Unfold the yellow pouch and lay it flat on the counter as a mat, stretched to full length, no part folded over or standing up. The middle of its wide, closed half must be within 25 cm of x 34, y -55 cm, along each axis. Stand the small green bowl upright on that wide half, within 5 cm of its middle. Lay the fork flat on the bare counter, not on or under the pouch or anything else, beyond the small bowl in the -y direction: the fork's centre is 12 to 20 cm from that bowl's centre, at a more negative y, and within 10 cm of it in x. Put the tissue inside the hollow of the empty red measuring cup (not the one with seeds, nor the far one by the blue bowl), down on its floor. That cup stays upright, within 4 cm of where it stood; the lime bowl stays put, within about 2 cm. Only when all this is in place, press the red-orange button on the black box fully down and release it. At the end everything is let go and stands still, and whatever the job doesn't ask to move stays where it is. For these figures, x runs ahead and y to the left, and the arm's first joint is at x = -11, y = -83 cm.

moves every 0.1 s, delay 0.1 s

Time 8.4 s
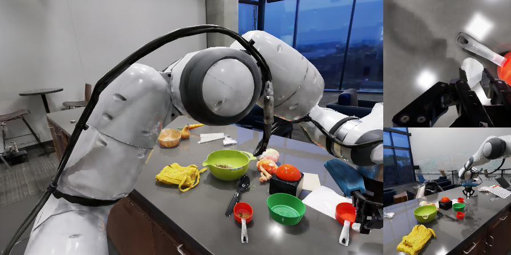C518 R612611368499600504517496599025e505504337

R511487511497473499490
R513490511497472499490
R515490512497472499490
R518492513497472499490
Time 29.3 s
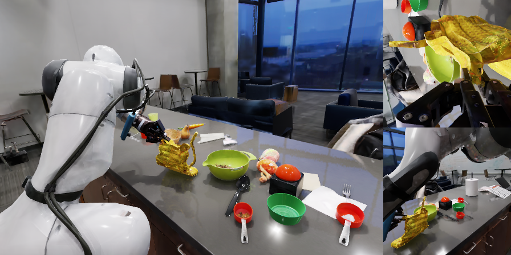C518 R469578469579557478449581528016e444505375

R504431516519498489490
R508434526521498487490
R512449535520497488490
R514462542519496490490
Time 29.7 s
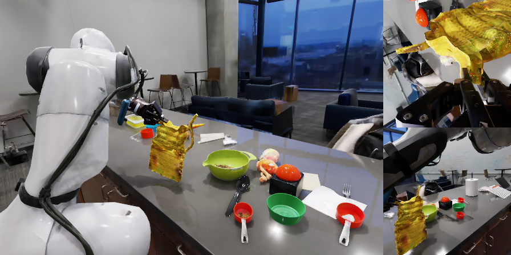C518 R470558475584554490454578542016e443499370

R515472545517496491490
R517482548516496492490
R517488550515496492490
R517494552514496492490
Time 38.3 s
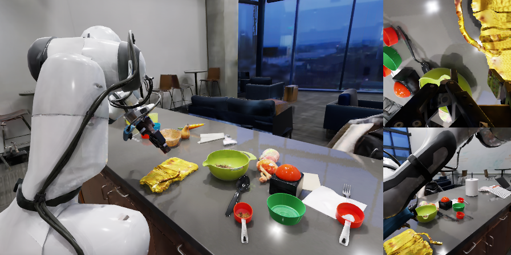C518 R472590457555581478460549577045e451493362

R526496464494492526500
R526497465494492526500
R526498466494492526500
R527499466495493525500
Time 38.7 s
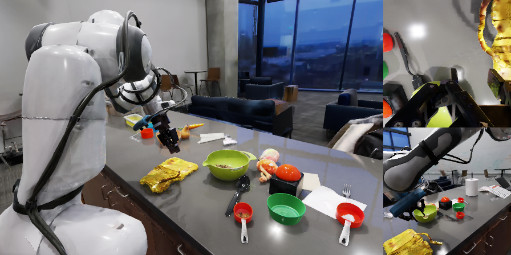C518 R481589451531591474442540571045e456489355

R528499467495493525500
R529501467496494523500
R529501466497494521500
R532502464500497515500
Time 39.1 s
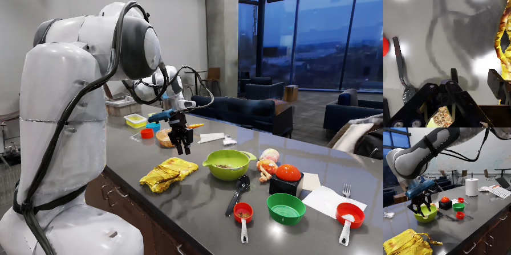C518 R491589445509596472429526566045e461487351

R533501463502499510500
R534501461504500506500
R534503461506501504500
R534505459507501503500
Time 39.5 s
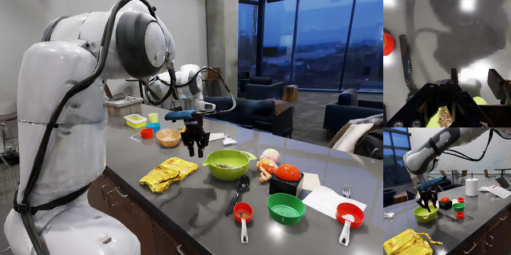C518 R503589438499597475426516566045e464486347

R533506459508502502500
R533508458508502502500
R532509459507502502500
R531509459507502503500
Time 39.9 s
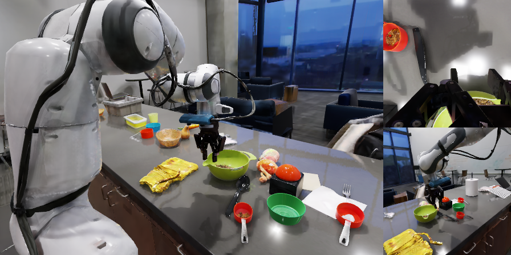C518 R516590430496598483427509568045e465484342

R531510460507502503500
R532510461507502503500
R531510462507502503500
R531510462507502503500
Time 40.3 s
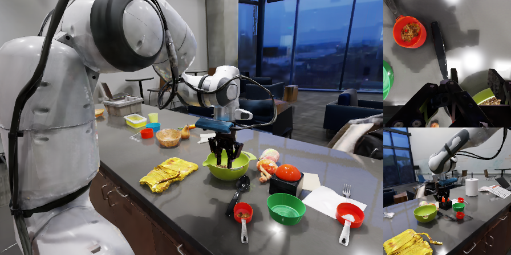C518 R529593422492599490428501569045e467483338

R531510463507502503500
R530510464507502503500
R530511465507502503500
R530512466507502503500
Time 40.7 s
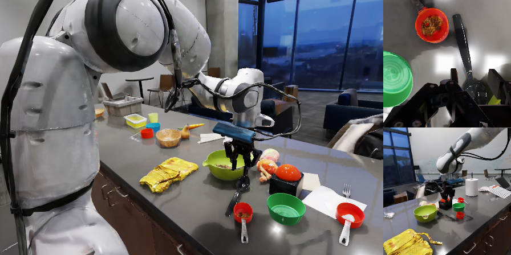C518 R541594413488599498429493570045e469483336

R531513467507502503500
R532514468506502503500
R533515468506502504500
R534515470506502504500
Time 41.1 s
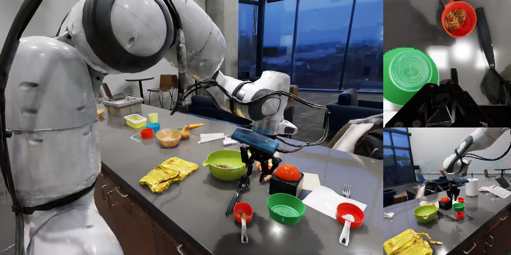C518 R552596404486599506430486570045e473484335

R536514472506502504500
R538514474506502504500
R538514475506502504500
R537514475506502505500
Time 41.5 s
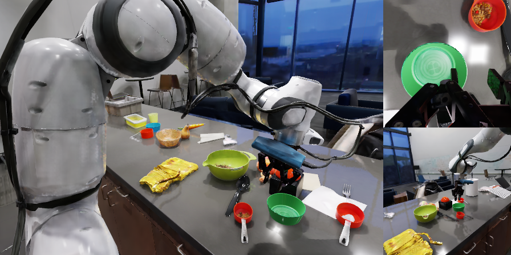C518 R564599397483598513432479570045e479486334

R533513476506502505500
R527511479505501505500
R520509482504501505500
R512506487502501505500
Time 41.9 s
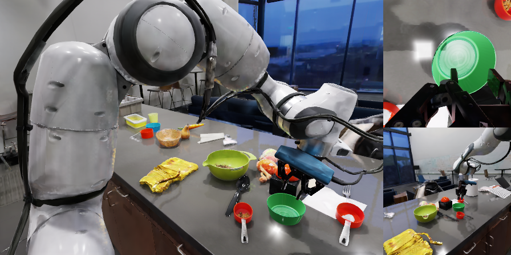C518 R575602390482596520433473570045e485489335

R508505489502501505500
R505505490501501505500
R504505490501501505500
R503505490501501505500
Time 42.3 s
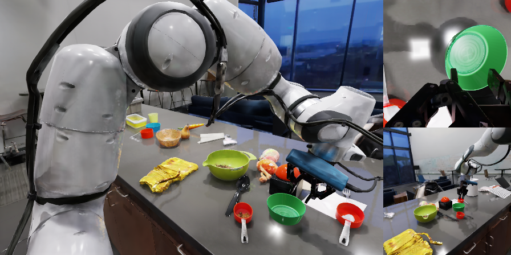C518 R580602388481596522434471569045e489491335

R503505490501500505500
R502504490501500504500
R502504490501501504500
R499504492501501504500
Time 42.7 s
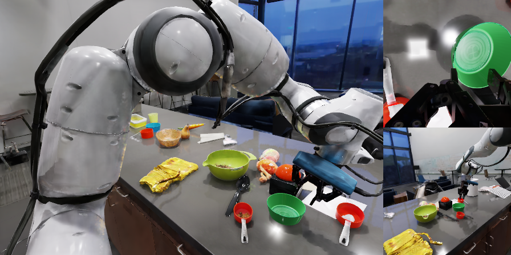C518 R582603387480595523434469569045e491492335

R497504493500501504500
R495503494500501504500
R494503495500501504500
R493503495500501504500
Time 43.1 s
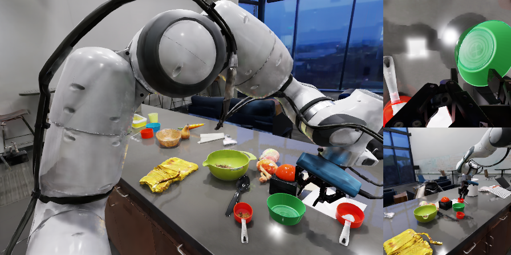C518 R584603386480595524434469569045e492493335

R493503494499501504500
R494502495499501503500
R496501497
R497500499
